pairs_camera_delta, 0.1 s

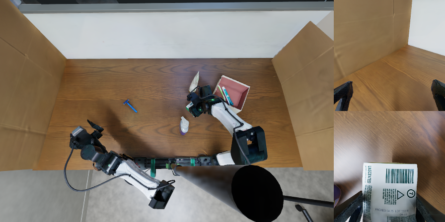R 168 -14 882, -25 8 96, 73 -63 25, 53. L -413 84 674, -71 -64 31, 70 -67 24, 92. Camera 903, 0 -33 -95

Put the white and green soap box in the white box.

R: position x=+53 y=-61 z=-58 rotation rx=+4.8 ry=+1.0 rz=+6.2 grip=-16
